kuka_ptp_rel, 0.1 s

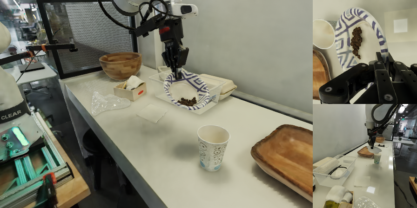R joints -29 5 0 -127 -21 134 0, 465 -302 230, -6 -26 -96, 23 94 -26, 10. Camera 36 -701 428, 57 68 -46, 75 -66 -6

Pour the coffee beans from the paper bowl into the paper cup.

PTP_REL {A1 -1.09, A2 1.26, A3 -0.32, A4 2.54, A5 3.46, A6 -1.75, A7 -1.59}
GRIP(10.1)
